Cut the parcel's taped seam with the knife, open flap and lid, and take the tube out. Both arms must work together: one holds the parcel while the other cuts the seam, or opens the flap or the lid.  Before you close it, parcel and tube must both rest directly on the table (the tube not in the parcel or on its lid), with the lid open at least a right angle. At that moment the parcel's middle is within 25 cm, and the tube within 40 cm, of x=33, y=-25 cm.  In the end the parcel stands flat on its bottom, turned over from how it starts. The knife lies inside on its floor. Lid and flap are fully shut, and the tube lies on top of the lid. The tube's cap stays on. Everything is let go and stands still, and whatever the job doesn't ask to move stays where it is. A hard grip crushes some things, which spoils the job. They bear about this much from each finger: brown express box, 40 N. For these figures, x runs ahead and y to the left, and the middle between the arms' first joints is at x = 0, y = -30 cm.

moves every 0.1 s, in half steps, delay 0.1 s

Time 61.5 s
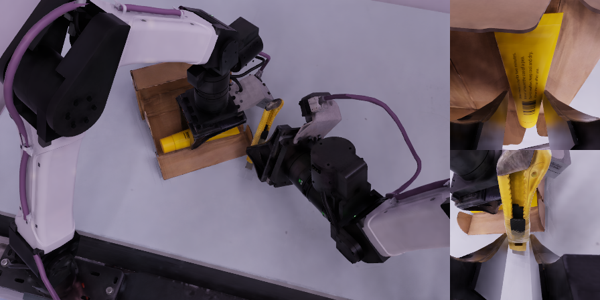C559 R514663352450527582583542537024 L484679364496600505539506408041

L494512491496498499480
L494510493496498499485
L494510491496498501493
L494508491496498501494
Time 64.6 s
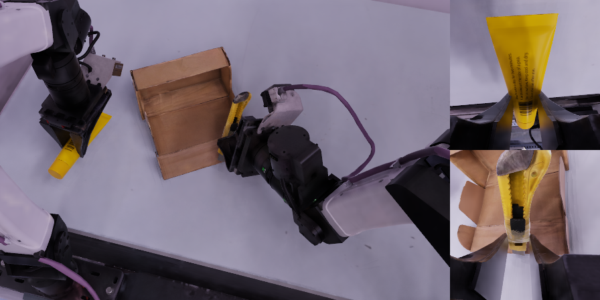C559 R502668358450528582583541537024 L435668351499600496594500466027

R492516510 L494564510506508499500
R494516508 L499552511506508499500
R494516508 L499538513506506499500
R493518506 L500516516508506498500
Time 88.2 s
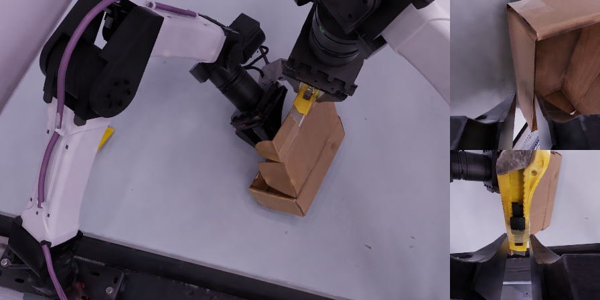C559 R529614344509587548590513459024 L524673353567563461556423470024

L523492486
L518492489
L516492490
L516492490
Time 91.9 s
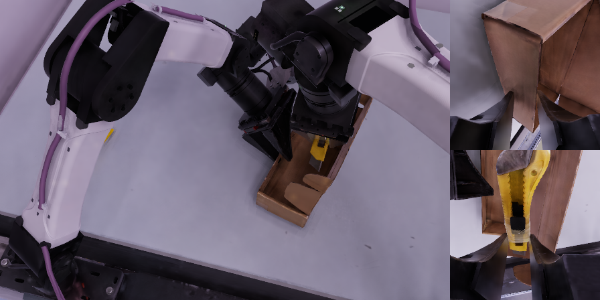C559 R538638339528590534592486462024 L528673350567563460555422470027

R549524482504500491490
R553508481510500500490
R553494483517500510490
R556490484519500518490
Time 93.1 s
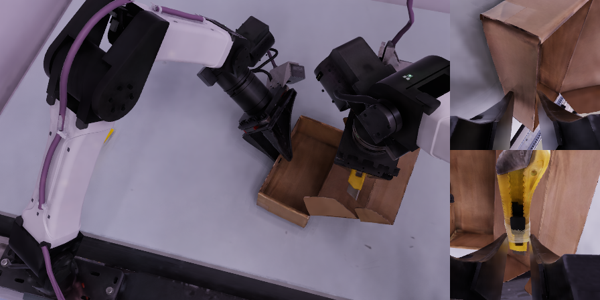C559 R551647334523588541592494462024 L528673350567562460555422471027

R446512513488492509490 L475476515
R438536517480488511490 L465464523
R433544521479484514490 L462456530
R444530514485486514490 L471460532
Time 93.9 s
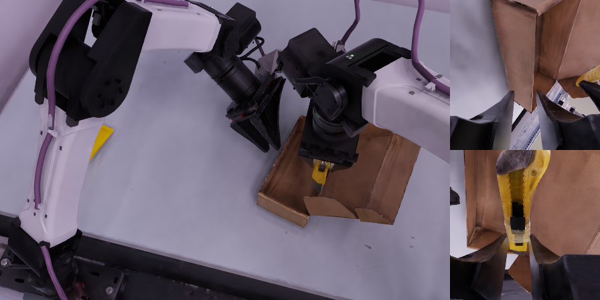C559 R539656339515594531596494471024 L522668353567563460556422472027

R460506514495488512490 L495522505
R467496510499492511490 L498524507504498501485
R473488509500494510490 L498528507504496501485
R477486508502496510490 L500528508504496501489
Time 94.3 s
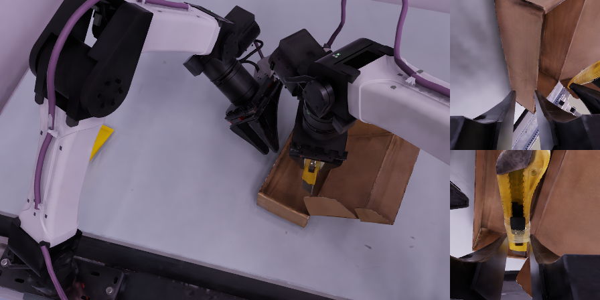C559 R537659341512595528597496475024 L522669353567563460556422471018

R479486507502496508490 L500530508505496503487
R479484507502496508490 L502530510505494503487
R481486507502498508490 L502532510503494503494
R483488506501498506490 L500530508503494505500
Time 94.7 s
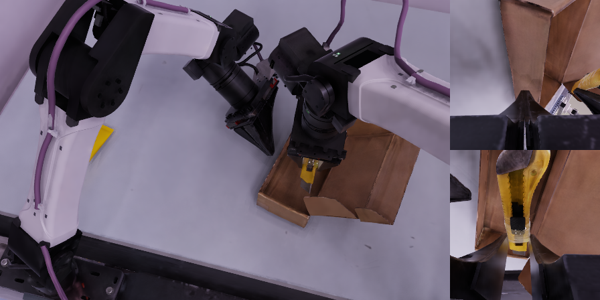C559 R536658341510595529597497476024 L522671353567563461556422472000

R490494500 L500524510503496505500
R494498500 L498524509503498505500
L498522507
L498522507
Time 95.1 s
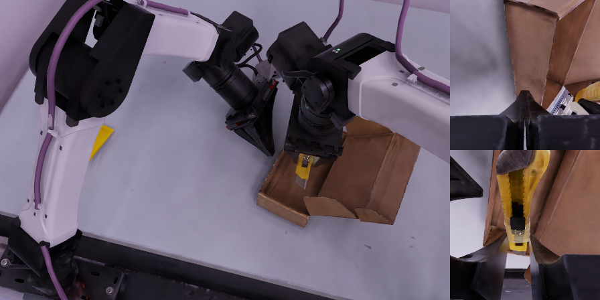C559 R534657342507595530597500476024 L522672353568563462557422472000

L498522507
R503500497 L498520507
R503500497 L499518504
R503500497 L499516502
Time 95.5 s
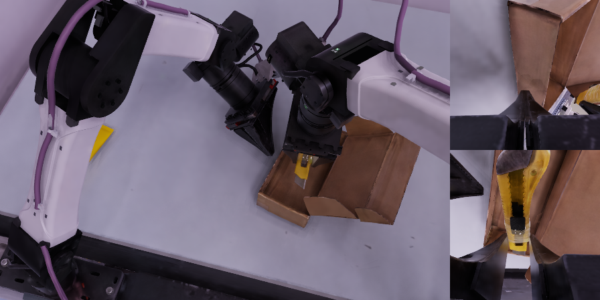C559 R533657342507595530597500476024 L522673354567564464558424471000

R503500497 L498514500
L500508500
hold
hold
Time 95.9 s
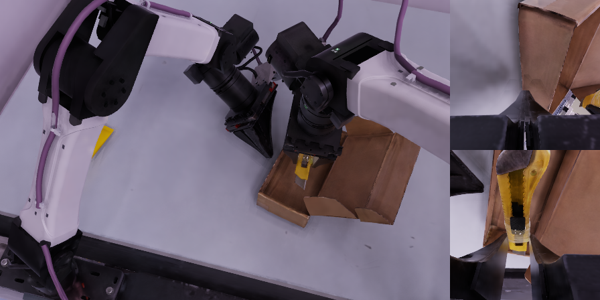C559 R534657342507595529597500476024 L522675354566565463559424471000

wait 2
R500514500496500501490
R498530500490498502490
R496548501490498502490
R496562499490498502490
R494568500
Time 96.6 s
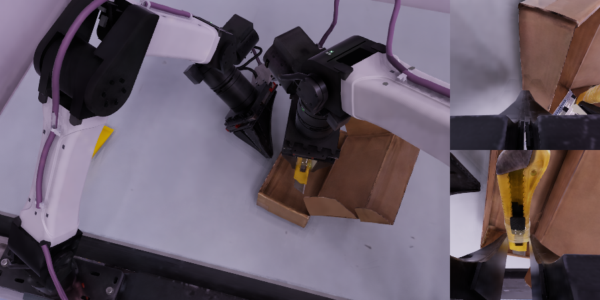C559 R533661341508596526597498477024 L522675354566565463559424471000

R497574495
R498580492
R496580493
R496564499
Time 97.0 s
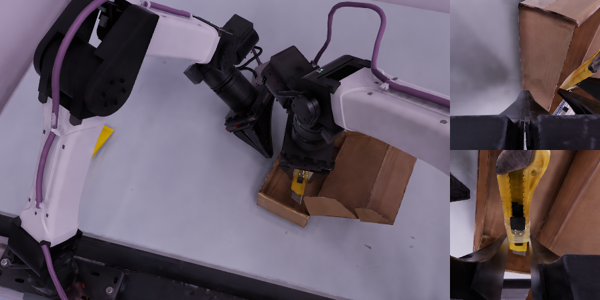C559 R533670340508597523597498478024 L522675354566565463559424471000

R493550504
R493532506
R495522503
R500518498500500502514
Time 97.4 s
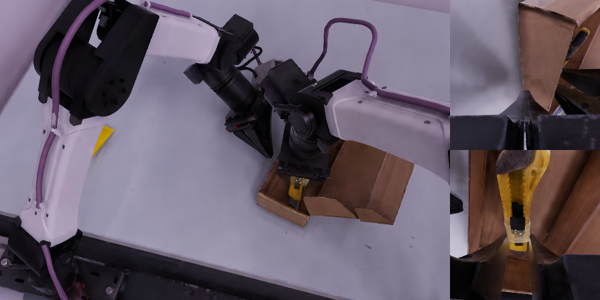C559 R533675341507597525597499478024 L522675354566565463559424471000

R500518494499500502514
R502518491498500500514
R504518491
R504516491
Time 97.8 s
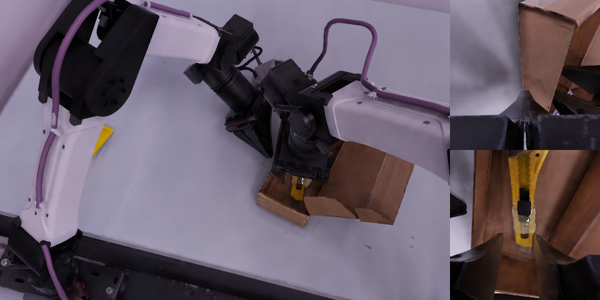C559 R532676341506597525597499478038 L522675354566565463559424471000

R501510496
R500504498
R500472500
R500440500
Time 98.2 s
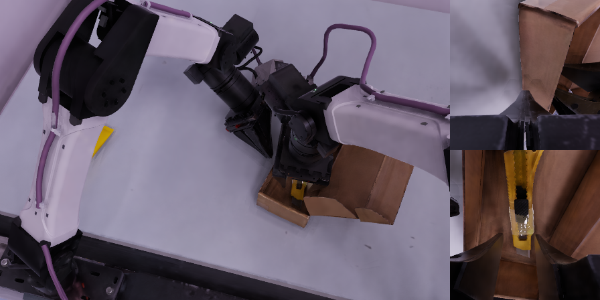C559 R533677341506597525597499478038 L522675354566565463559424471000

R508398498499502502500
R513358501502504508500
R543338498504512517495
R573334488504520526495
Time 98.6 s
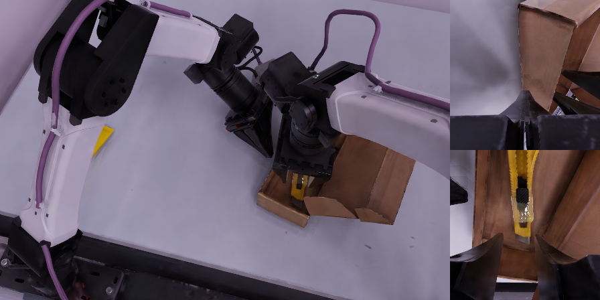C559 R532669340505597523597500478037 L522675354566565464559424471000

R571378487501518520492
R578392481499518523495
R574400473496516526500
R581394470498514533500
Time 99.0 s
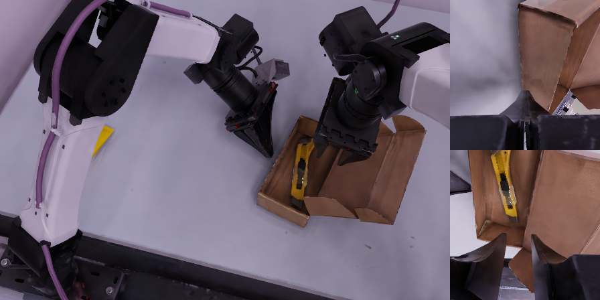C559 R543652340497597525593511466029 L522675354566565464559424471000

R593384469501518539500
R583404467507510544490
R562434460510502547490
R547468457513492550486
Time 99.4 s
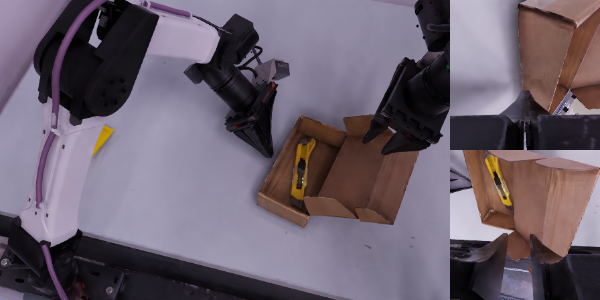C559 R559639338483595528585528455023 L522675354566565464559424471000

R538490455515486554493
R530492470522484554490
R521486485527484549495
R513480493530484544500
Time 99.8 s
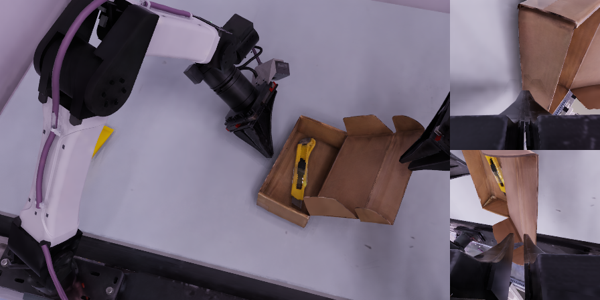C559 R568641331463588528575547453009 L522675354566565464559424471000

R500476498526484531500
R499474496525486527493
R501474496522488523493
R505478495520490522500
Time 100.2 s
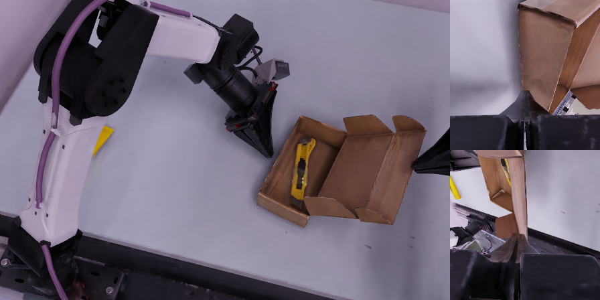C559 R570642330449580532569560459001 L522675354566565464559424471000

R509482494520494522500
R506484492517494520500
R506486490516494523500
R505482495515494519500
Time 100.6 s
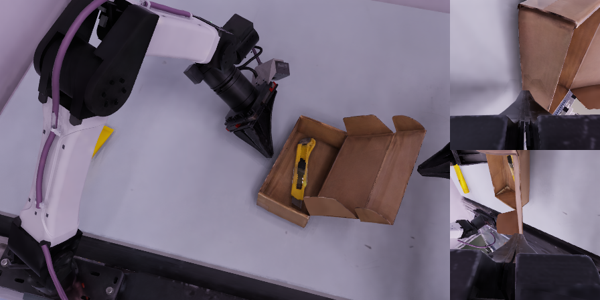C559 R573642329442574535564568463000 L522675354566565464559424471000

R500482498512494514500
R493484498509494510500
R491488496506494509500
R493488496504496509500
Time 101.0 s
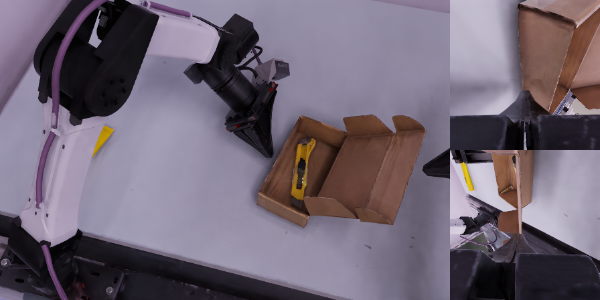C559 R574641329439570537562571467000 L522675354566565464559424471000

R493488496504496507500
R495490495502498508500
R497492497
R499494496
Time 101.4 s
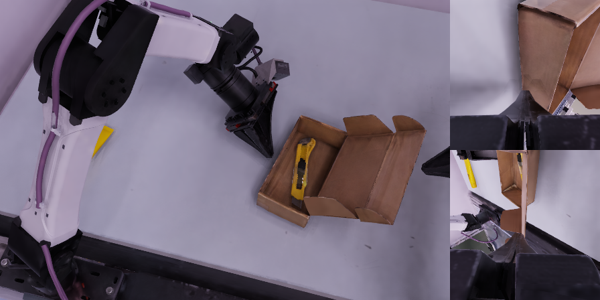C559 R573640329437568538561574470000 L522675354566565463559424471000

hold
hold
hold
hold
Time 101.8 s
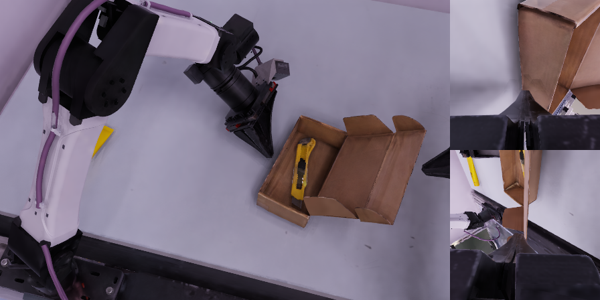C559 R573640328436567537559574469000 L522675354566565463559424471000

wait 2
R504514501507500511500 L505498497
R508528498512498524500 L513498493
R510542498517496535500 L518498489
R508546500520492540500 L524498488
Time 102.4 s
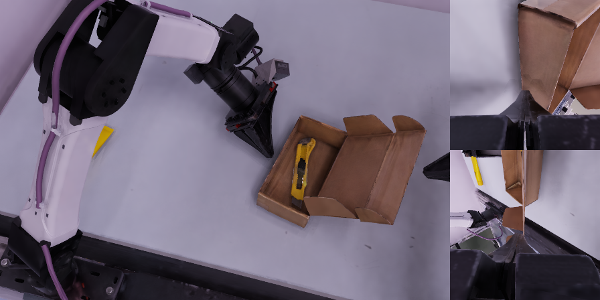C559 R574642327432562539554578469000 L522675353566565463559424472000

R503540505529490540500 L520498491
R501534506533490541500 L514498497
R490530509534492537500 L509498502
R481528513531494534500 L507500504
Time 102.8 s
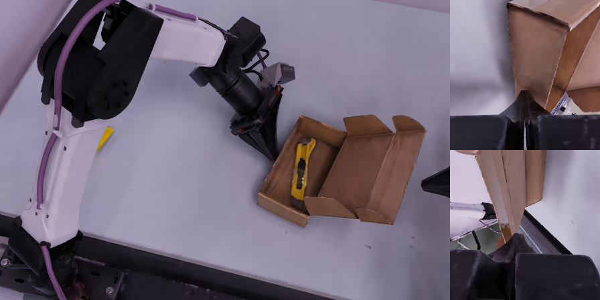C559 R575650327420545540537589474000 L524674352566565462559424473000

R454524524526496520500 L507500502
R437522536519498512500 L507500502
R422494544509496496500 L505500503
R427460555504500483500
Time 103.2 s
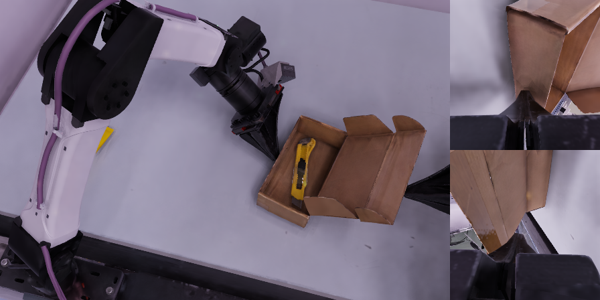C559 R569657328415533540527594480000 L524674352566565463559424473000

R460448553505504480500
R465450550497508470500
R463460548483510463500
R448460554478508452500
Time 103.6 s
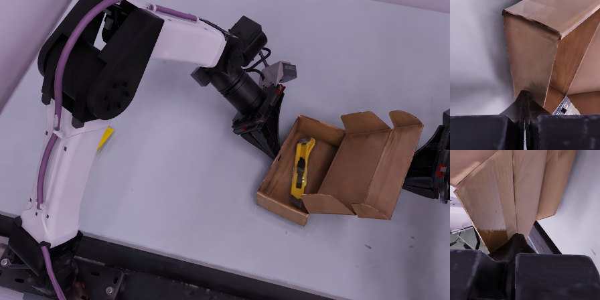C559 R560651332417540538535592481000 L525674352567565463558424472000

R435454555478508446500
R438470550476512444500 L472492513
R447488544474516445500 L447482528
R467500535477516456500 L441480529
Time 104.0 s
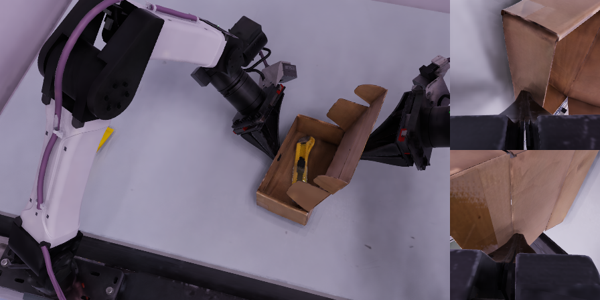C559 R548645339427560531556580477000 L524674352566565463558424472000

R467522535474516455500 L429466538
R466536535473516451500 L426454541
R472528530482514459500 L445456526
R466530531483512457500 L451440518
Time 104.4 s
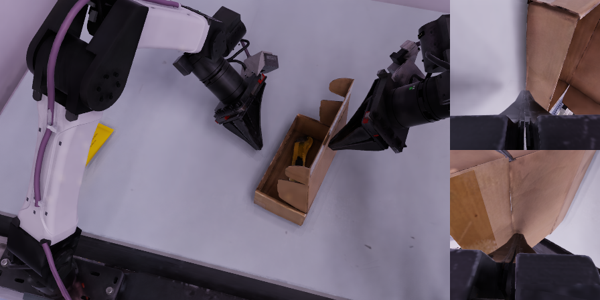C559 R541647343441577524570564467000 L516673358566566464560425473000

R473538531482514453500 L457426509
R469556541484512452500 L466434504
R464574536487510456500 L476448502
R479560522492510467500 L481468499
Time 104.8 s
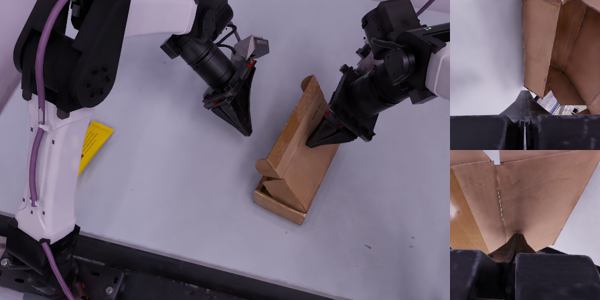C559 R534654347456588516580547463000 L512666361566566464559425471000

R491556521495512472500 L485480498
R497552528501512477500 L487482499
R497550528503510481500 L490482500
R494550524504508483500 L492484502
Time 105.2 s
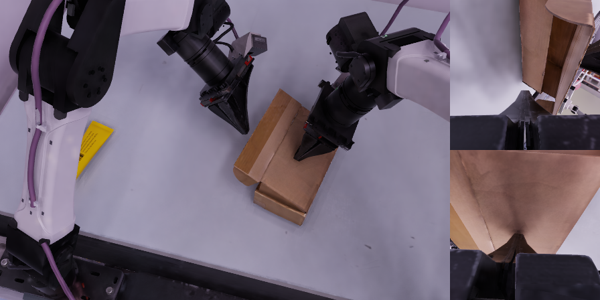C559 R532664347466594509584535458000 L510665360565566463559425471000

R496530526509506487500 L522492488
R496514526512506491500 L551500473
R498514525512506491500 L562506468
R498514525512506491500 L561528464
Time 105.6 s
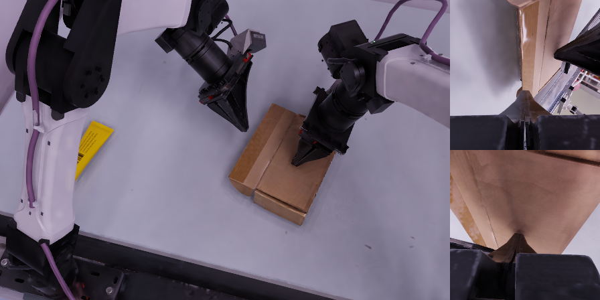C559 R531667347468595508585532457000 L511663360566566464559425470000

R498514525512506491500 L551548467
R498514525510506491500 L538564478496494501500
R499514523510506491500 L531574484496494501500
R501514522510504489500 L533576484496494501500
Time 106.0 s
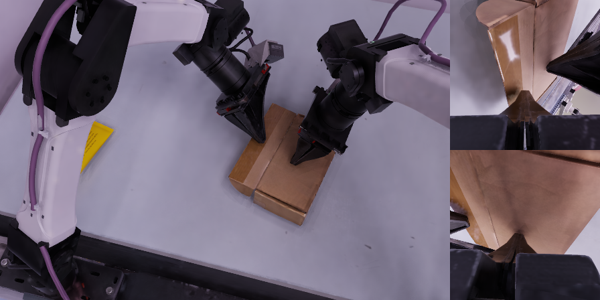C559 R531667347468594509584532457000 L518666356567565464557424469000

R503514520510504489500 L536578479494496501500
R503514520508504490500 L541572473495498503500
R502512518508504492500 L544560469493498506500
R503512520508504492500 L533550473493498506500
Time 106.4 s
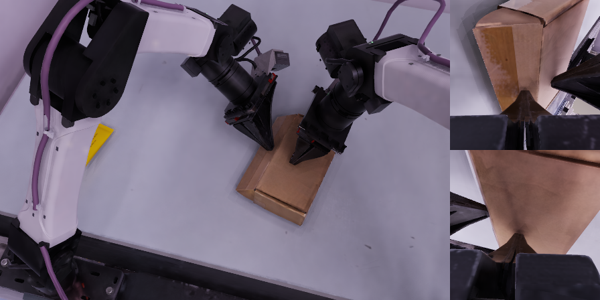C559 R531667347469594509584532457000 L522670355568564465556423469000

R502512518508502492500 L521544478493498506500
R502514518508502492500 L516544480493498506500
R504514517508502492500 L516544480495500505500
R504512517508502492500 L489532490496500509514
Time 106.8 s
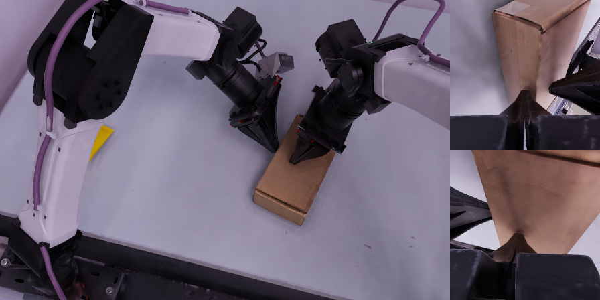C559 R531667348469595509584532457000 L524671354568564466557423470000

R504512517508502492500 L465518500499500515510
R504514517508502492500 L443508510500498518509
R512484514508502492500 L422500503503498522505
R519456510508502492500 L408494504508496525505
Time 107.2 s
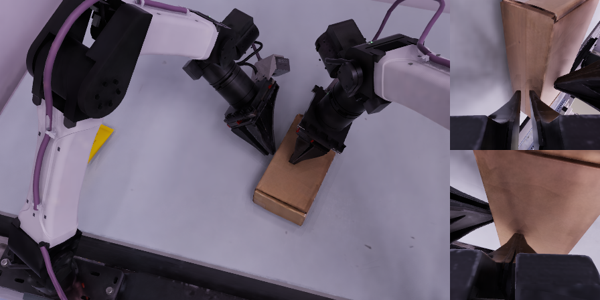C559 R531667348469594510584532457000 L520671354566566464560425471011

R526430506506502492500 L401492498513496526500
R546416493506502492515 L394502481512498530507
R561408479505502497515 L391516469508500533507
R578408466505500497514 L389524468507500535505
